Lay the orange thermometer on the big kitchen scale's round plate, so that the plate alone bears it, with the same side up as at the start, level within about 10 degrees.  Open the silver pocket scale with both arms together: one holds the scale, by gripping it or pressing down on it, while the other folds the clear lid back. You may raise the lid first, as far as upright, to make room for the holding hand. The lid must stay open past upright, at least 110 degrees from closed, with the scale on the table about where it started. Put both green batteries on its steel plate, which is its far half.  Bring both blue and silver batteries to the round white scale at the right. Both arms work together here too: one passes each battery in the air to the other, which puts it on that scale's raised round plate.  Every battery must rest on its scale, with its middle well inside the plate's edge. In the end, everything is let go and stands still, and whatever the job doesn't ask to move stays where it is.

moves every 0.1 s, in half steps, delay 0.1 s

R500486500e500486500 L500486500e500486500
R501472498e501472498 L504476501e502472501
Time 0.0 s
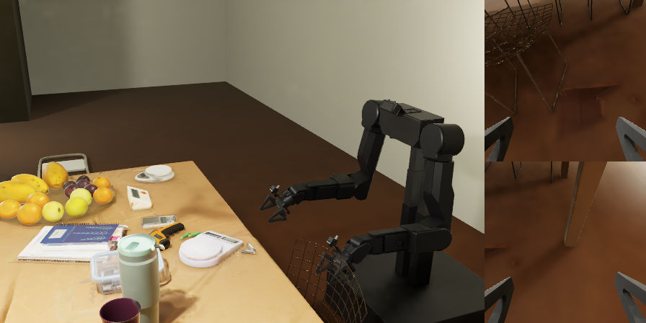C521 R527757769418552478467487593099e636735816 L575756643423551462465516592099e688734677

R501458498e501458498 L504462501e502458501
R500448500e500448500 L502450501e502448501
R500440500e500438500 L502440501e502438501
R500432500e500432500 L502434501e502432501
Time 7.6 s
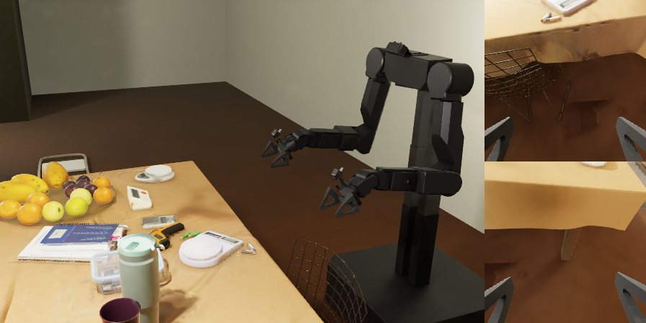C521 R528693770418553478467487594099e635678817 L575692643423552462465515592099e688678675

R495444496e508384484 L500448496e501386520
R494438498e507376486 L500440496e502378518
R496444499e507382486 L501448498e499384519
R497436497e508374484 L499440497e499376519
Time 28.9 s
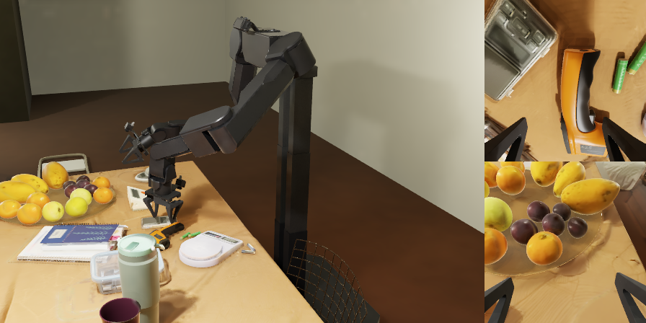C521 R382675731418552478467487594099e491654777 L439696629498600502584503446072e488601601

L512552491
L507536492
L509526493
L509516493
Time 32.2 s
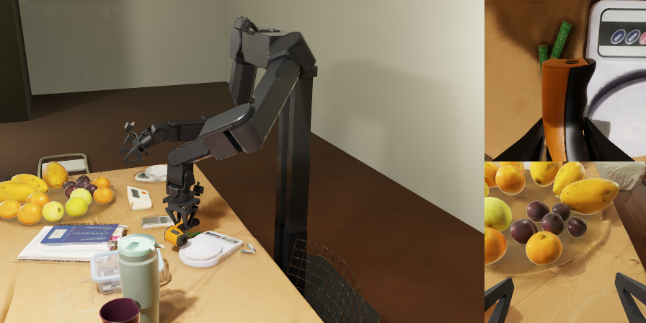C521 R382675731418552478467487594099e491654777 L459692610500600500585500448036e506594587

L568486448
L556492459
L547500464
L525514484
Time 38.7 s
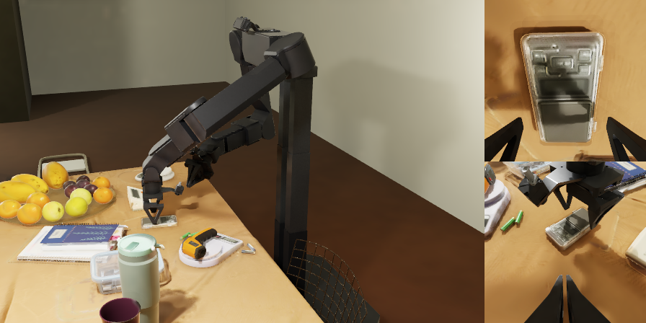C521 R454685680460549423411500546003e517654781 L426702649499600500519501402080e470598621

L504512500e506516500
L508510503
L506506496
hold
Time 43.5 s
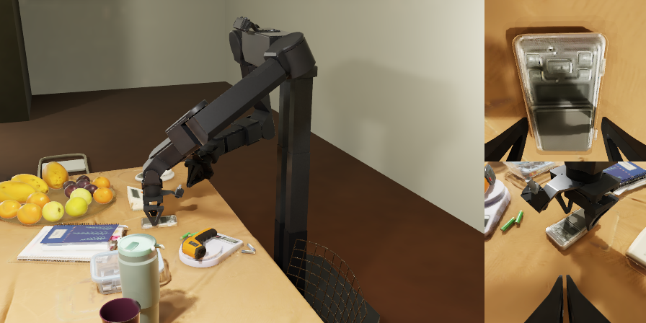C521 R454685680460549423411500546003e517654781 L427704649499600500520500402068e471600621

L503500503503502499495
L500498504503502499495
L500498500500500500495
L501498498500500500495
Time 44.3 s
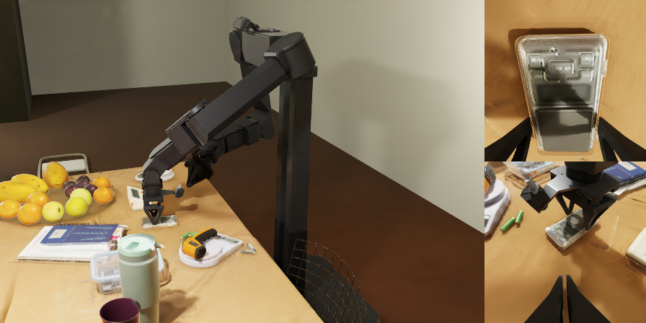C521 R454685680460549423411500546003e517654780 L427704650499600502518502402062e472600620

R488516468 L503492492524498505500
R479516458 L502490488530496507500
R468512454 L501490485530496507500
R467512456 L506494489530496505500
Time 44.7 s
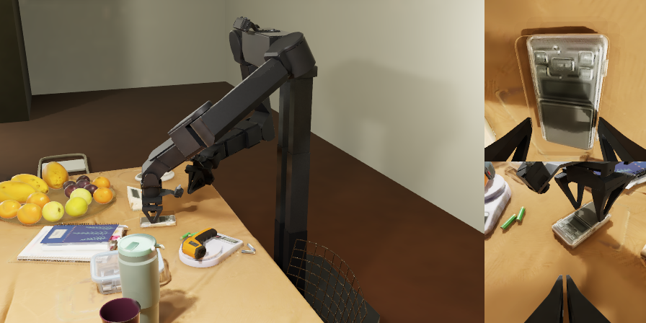C521 R453690674461550423411501546003e515656775 L426701650494597522517523404062e476600613

R473514462 L503494491530496505500
R476514468 L501496485530496505500
R475508469 L500498472528494504500
R474506471 L498500470528492504500
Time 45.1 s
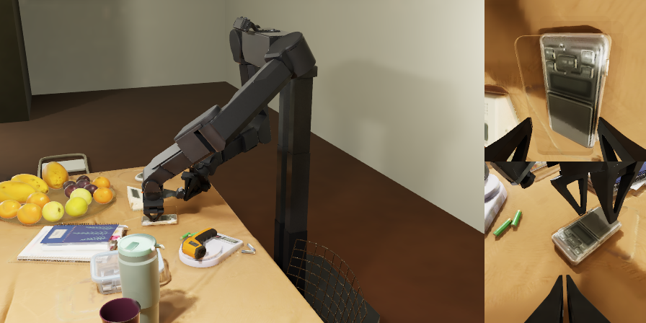C521 R451694668461550423411501546003e511657770 L427698652492589545514546412062e482602608

R475504474e459500485 L498500470528492504500
R475504476e456500486 L498502470526492505500
R475504476 L499502468526492505500
R471510481 L499502468528494504500
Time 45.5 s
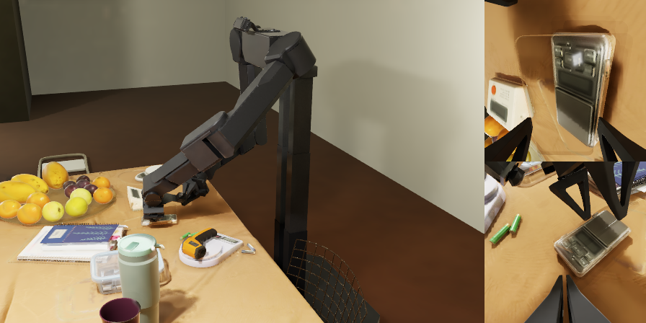C521 R449696663461550423411501546003e507657766 L427696651488575565511566425062e487607606

R474508478 L498506465526492503500
R475502469 L495508466525490503500
R473500469e457496478 L496506482522494504500
R471500470e453496478 L493508489518494504500
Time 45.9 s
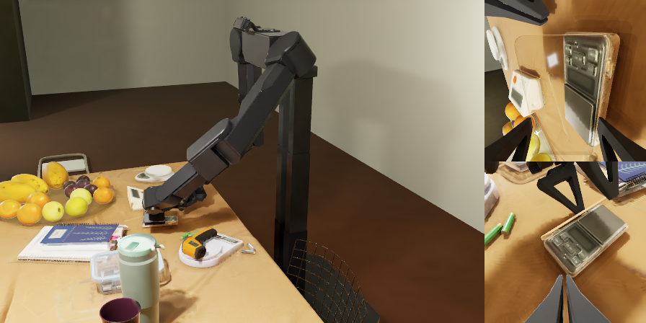C521 R447699660460550423412501547003e503657763 L428696646486561578510580440062e489612608

R475500476 L493508491510494502500
R474502484 L495510490
R478498484 L496502494
R481492482 L494500498
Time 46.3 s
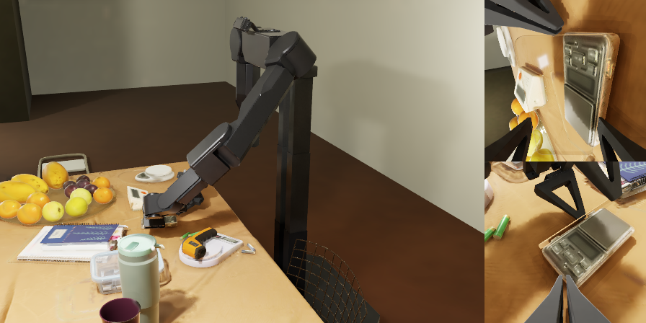C521 R446702657461551423411501546003e499657760 L427697645484557581510582444062e489615611

R479488488 L496500499
R482486491e475496499 L494500498
R481486493e475496499
R482486496
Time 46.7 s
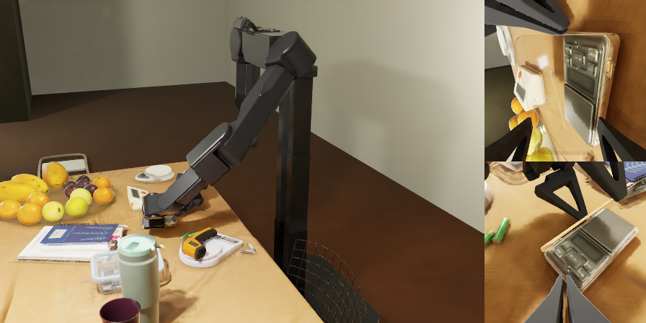C521 R446701654461550422411502546003e498657759 L427697645483557580511582444062e489615611

R475492504
R479494505
R486498508
R493502508
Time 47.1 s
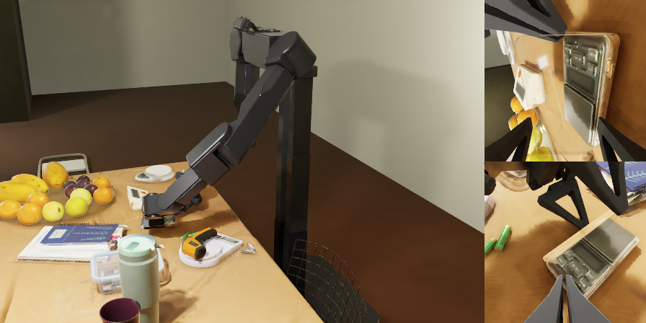C521 R444700654461549422411501546003e496657759 L427697645483557580511582444062e489615611

R497500503
hold
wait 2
R492498497
R487500495
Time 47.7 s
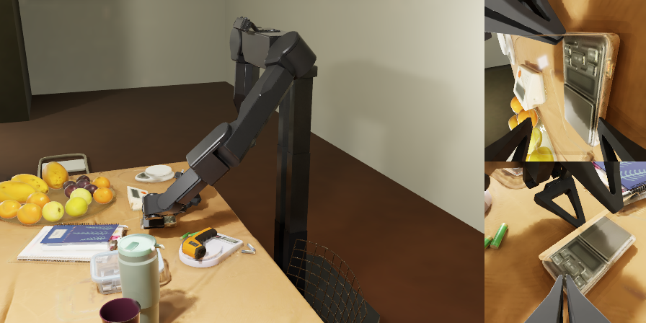C521 R443700655460549423411500546003e496656759 L427697645483557580511582444062e489615611

R486500493
R488500493
R496500494e481496499
R500500496e483496500
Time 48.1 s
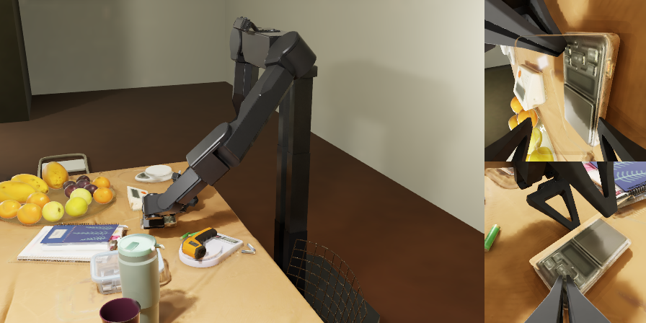C521 R440701654459549423412501547003e493656758 L427697645483557580511582444062e489615611

R506502496
R506508500
R508512501
R508512501503498499500
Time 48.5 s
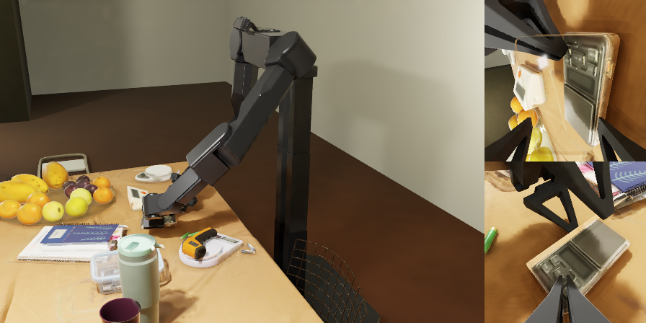C521 R440701654460549423411500546003e492656758 L427697645483557580511582444062e489615611

R508512501
R506512500
R508512501e488496504
R508512501e488496504
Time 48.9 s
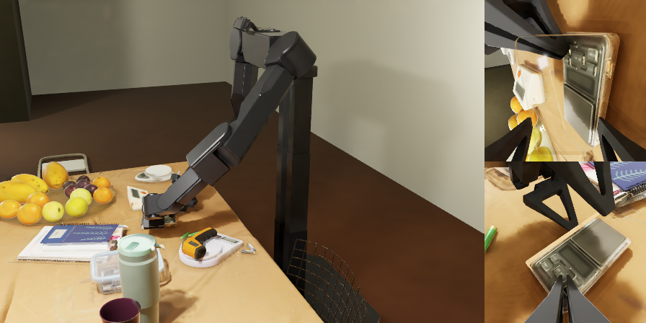C521 R440702654459548423412501547004e491656758 L427697645483557580511582444062e489615611

R509510503
R509512503
R509510503
R509510503
R509510503
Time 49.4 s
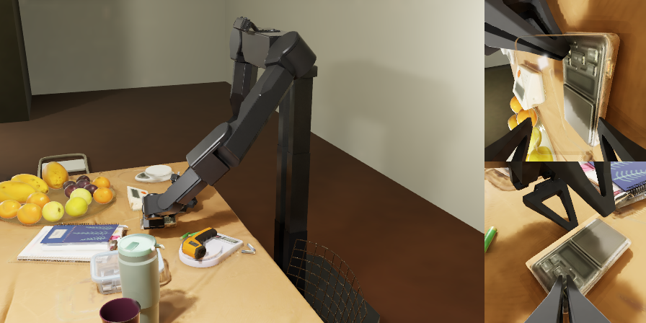C521 R440702653460549422411500546004e490655758 L427697645483557580511582444062e489615611

R507510505
R507510505 L500498500500500500514
R507510505 L502498501500502500512
R507510505 L500498500500500500507
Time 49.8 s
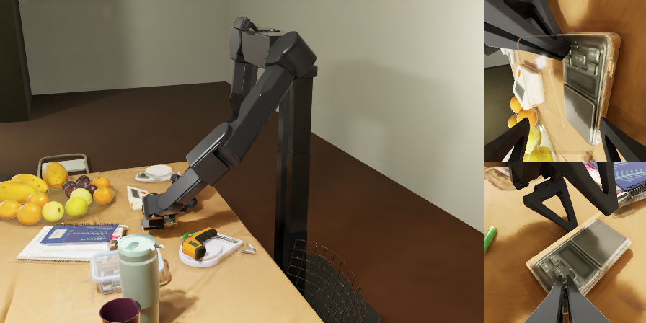C521 R440702653460549423411500546004e490655758 L427697645483557581511582444073e489615611

R507510505
R507510505
R505508504
R505508504 L501494503498502499511
R507508505 L500488504494502498511
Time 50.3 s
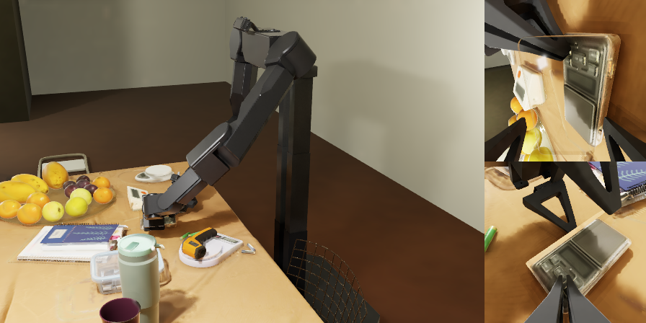C521 R440702653460549423411500546004e490655759 L427697646483557580512582444078e489615610

R507508505 L502482505494504500518
R505508504 L510482502494506500512
R503506503 L501484498485504499512
R505506504 L498490499478502496506
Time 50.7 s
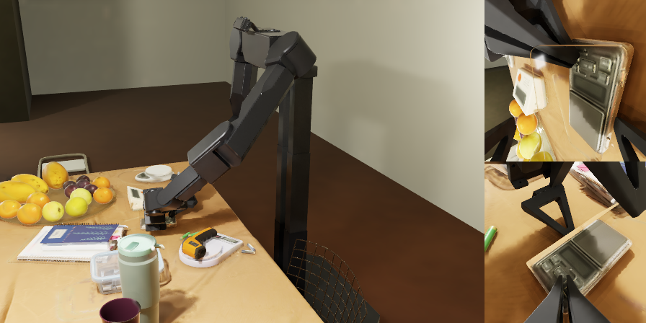C521 R440702653460549422411500546004e490655759 L428696647485562577513578439096e489612608

R505508504 L495492502472504496500
R503506503 L493496506465506496500
R503506503 L492498505465506496500
R505508504 L492498505466506494500
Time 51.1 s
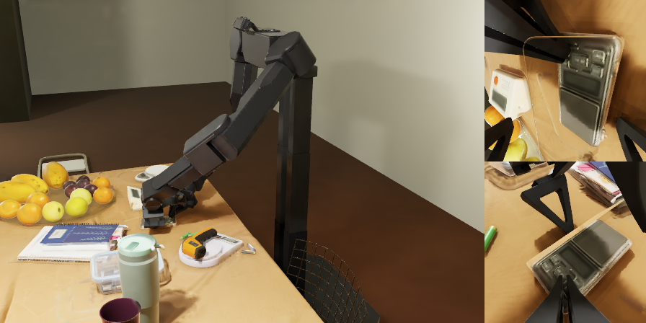C521 R440702653460549423411500546004e489655759 L426697647488579560517562423099e486606606

R505508504 L492508499462504493493
R505506504 L490510505462506494493
R505506504 L490510509465506496489
R503506503 L491510501466506494494
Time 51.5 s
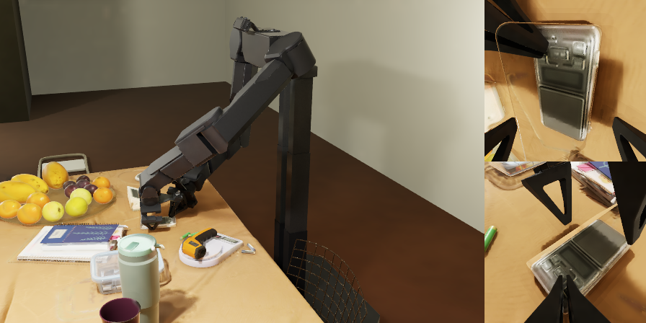C521 R440702653460549423411500546004e489655759 L425701646493593537520537409089e481602609

R503506503 L495504490478504496495
R503506503 L497494486493504502500
R505508504 L501490475
R503506503 L504486467
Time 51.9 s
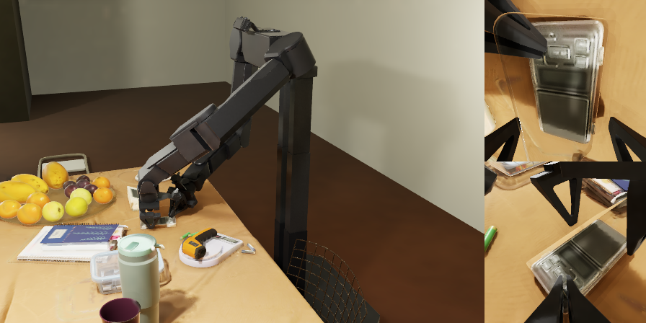C521 R440702654460549422411500546004e489655759 L424701646495595530518530406084e478600611

R503506503 L503484463
R503506503 L502482467
R505508504 L504484465
R505508504 L505482463
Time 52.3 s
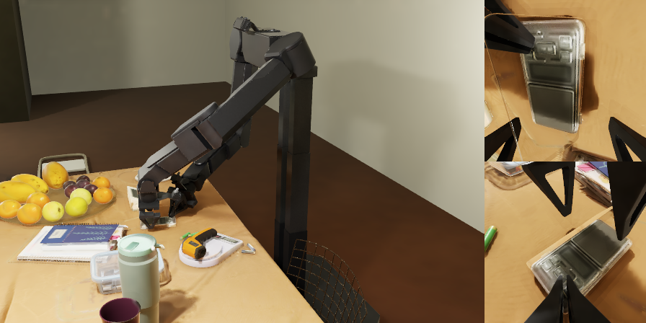C521 R440702654460549422411500546004e489655759 L425699642495595529518530406084e479599609

R505508504 L506484455
R503506503 L508484450
R503506503 L509490446496500499482
R503506503 L510494444496500499482
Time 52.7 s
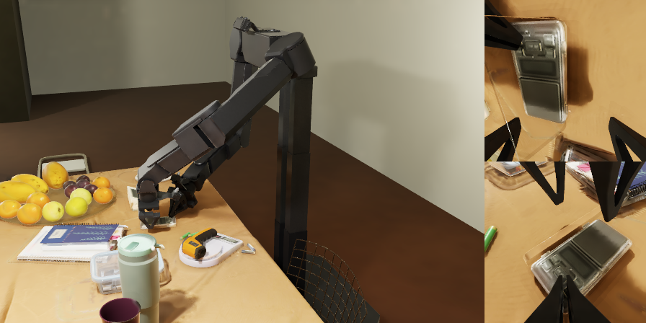C521 R440702654460549422411500546004e489655759 L426697637495595530517531406075e481597605

R505508504 L505500446496498500470
R505508504 L504506442494496500480
R505506504 L505510444494496500481
R503506503 L505512451494496500493
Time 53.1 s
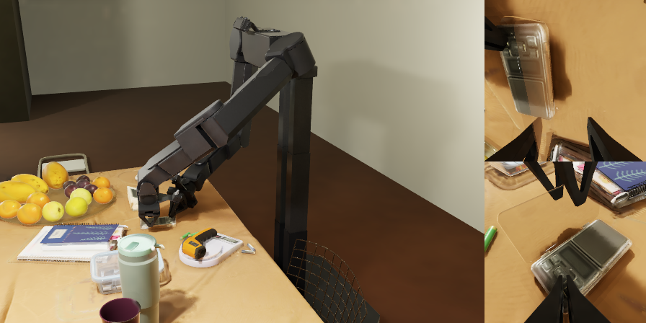C521 R440702653460549422411500546004e489655759 L426697632495595531516531406040e483596604

R503506503 L503508463494496500500
R503506503 L503504469494498500500
R505508504 L505502476
R503506503 L505502476
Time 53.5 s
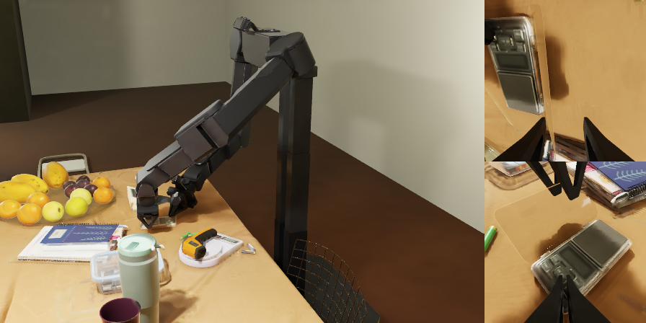C521 R440702653460549422411500546004e489655759 L426697630494595530517530406036e483596603

R503506503 L504502478
R503506503 L505502476
R505506504 L503500480
R505508504 L501498485
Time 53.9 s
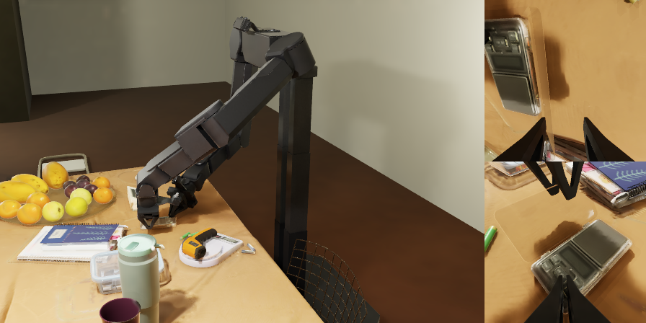C521 R440702653460549422411500546004e489655759 L426697627494596528517529406036e483596603

R503506503 L500500494
R503506503
R505506504
R505508504
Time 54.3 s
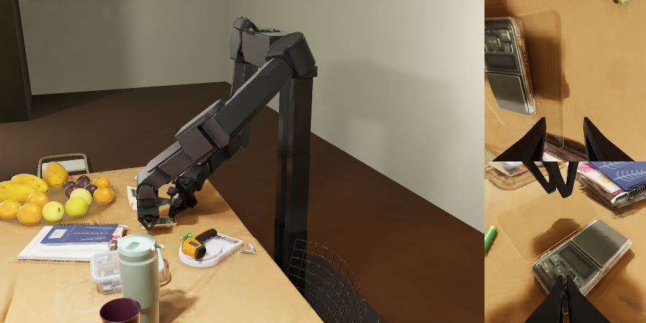C521 R440702653460549422411500546004e489655759 L427697626494596528518528406036e483596603

R503506503
R503506503
R503502503 L499490502
R503498503 L499482502
R503492503 L503468503
R503486503 L506450507
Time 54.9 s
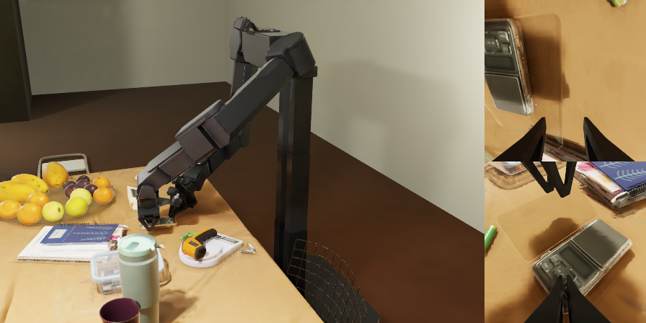C521 R440702654460550423411500546004e490655760 L428697626495596527519527406036e484594601

R513466516 L523452506502480488500
R523444525 L549464507502460477500
R526432563505484498506 L561476514505456474500
R521424587515466495506e467478612 L562478516508456473500
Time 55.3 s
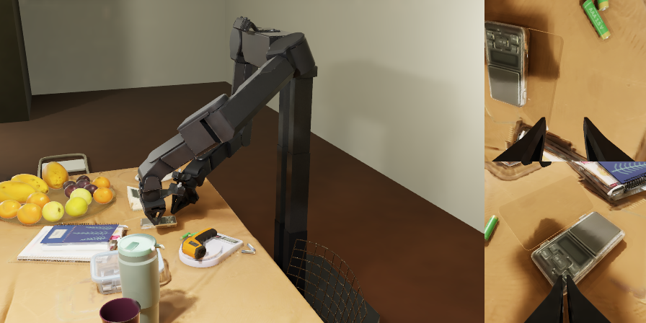C521 R446700661468558425408502540006e489654769 L436690623503597524546520414036e488590597

R490414615519460505511e434460627 L560480511510456474500
R484418618523456508509 L560480509511454476500
R482408602522454510512 L564486506515454476500
R486410597521454512508 L566488507517454476500
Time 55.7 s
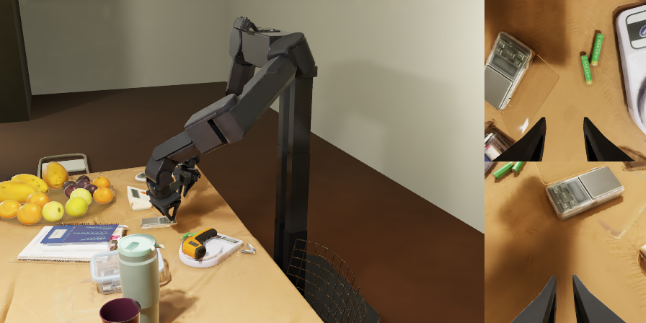C521 R447693688493576435401499510019e479645791 L448687622512594533576513436036e494590592

R490418603522454515511 L545502504513466483500
R494428604522452515507 L529516508512482491500
R496434586518458515500 L514526509506492496500
R494442568513466516500 L505530504
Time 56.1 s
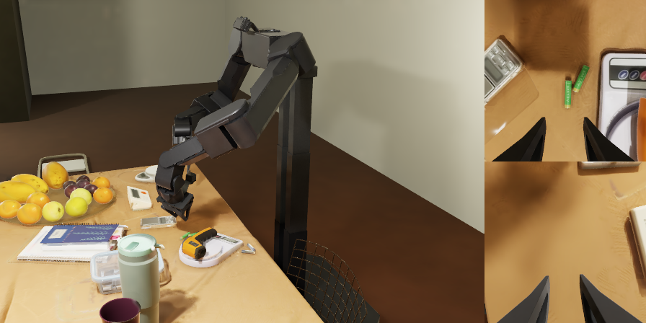C521 R445684713505588453402495479029e467632806 L455689622514590541587509451036e500592589

R506452536507474509500 L496522505
R506462517504482508500 L494516511
R505468493495488507500 L497510509
R506472485492494504500 L499504508
